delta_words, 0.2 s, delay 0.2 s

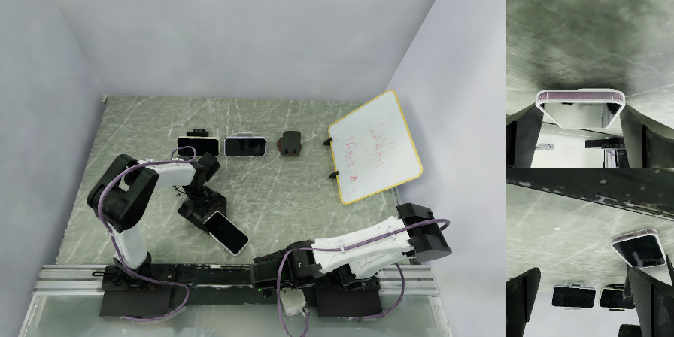R 108 874 245, -8 96 26, -94 1 -33, 87. L -75 949 375, 19 97 -18, 65 1 76, 76. Camera 965, 4 85 52, 100 -5 0

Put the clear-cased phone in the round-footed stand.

R left 66 down 6 away 7 tipaway 0 L right 12 up 19 away 8 tipaway 6 cw 8 tipleft 6 close 40
